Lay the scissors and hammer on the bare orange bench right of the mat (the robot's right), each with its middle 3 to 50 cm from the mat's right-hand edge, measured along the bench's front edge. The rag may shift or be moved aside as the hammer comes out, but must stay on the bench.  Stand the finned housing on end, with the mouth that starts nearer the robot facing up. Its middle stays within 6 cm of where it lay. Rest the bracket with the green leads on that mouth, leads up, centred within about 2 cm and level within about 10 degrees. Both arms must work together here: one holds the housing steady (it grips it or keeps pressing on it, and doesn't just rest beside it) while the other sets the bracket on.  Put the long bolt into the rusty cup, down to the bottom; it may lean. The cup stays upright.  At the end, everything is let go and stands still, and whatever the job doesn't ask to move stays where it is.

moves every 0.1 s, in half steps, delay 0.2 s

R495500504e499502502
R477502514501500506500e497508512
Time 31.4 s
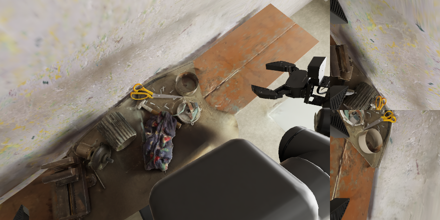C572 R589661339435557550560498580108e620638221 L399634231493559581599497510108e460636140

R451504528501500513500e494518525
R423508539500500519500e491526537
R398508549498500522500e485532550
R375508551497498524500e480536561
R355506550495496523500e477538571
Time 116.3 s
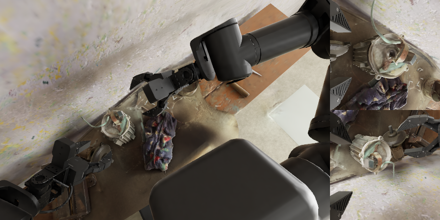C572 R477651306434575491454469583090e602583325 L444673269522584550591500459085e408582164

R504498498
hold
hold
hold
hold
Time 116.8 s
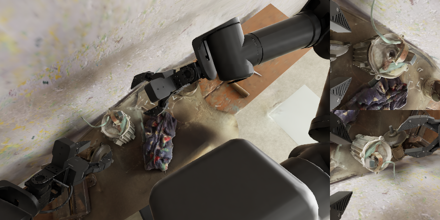C572 R478650307434575491454469583090e603583324 L444673269522584550591500459085e408582164

hold
hold
hold
hold
hold
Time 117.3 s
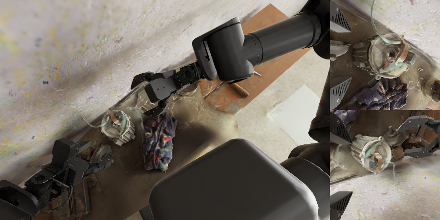C572 R478650306434575491454469583090e603583324 L444673269522584550591500459085e408582164

hold
hold
hold
hold
hold
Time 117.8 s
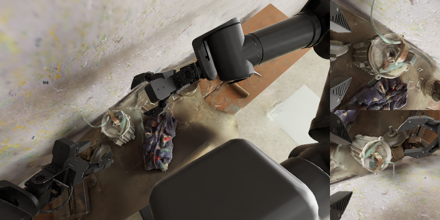C572 R478650306434575491454469583090e603583324 L444673269523584550591500459085e408582164

done
